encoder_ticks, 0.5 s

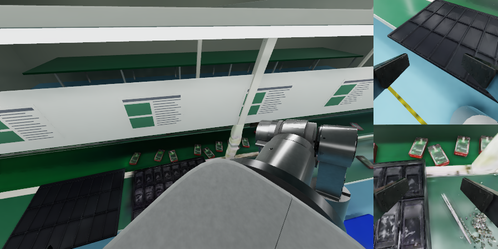R joints 66 -92 -64 -108 -3 44 17, 255 -556 96, 53 -41 -74, -61 -79 0, 94. L joints -80 -90 103 -101 16 46 -19, 548 420 98, 73 0 -69, 2 -100 1, 94. Torso joints 400. Base. Head -45 41. Camera 41 -41 942, 53 -54 -66, -71 -71 0
2794,997,1324,817,2016,2554,2245,94,1137,1023,3223,900,2228,2574,1826,94,400,0,0,2048,1538,2516

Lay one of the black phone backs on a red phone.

2794,997,1324,817,2016,2554,2245,94,1137,1023,3223,900,2228,2574,1826,94,400,24,-5,2070,1539,2516
